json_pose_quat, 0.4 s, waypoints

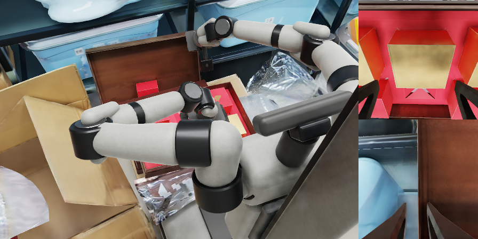R 622 -73 102, 58 -14 -81, 16 99 -6, 24. L 297 46 88, 17 5 -98, 4 100 6, 89. Camera -263 322 1082, 51 -19 -84, -34 -94 0
{"right": {"position": [0.622, -0.073, 0.102], "rotation": [0.307, 0.068, 0.948, -0.053], "gripper": 0.024}, "left": {"position": [0.297, 0.046, 0.088], "rotation": [0.084, 0.020, 0.996, 0.028], "gripper": 0.089}}

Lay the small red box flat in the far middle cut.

{"right": {"position": [0.629, -0.072, 0.092], "rotation": [0.304, 0.064, 0.949, -0.049], "gripper": 0.018}, "left": {"position": [0.300, 0.049, 0.101], "rotation": [0.084, 0.020, 0.996, 0.033], "gripper": 0.090}}
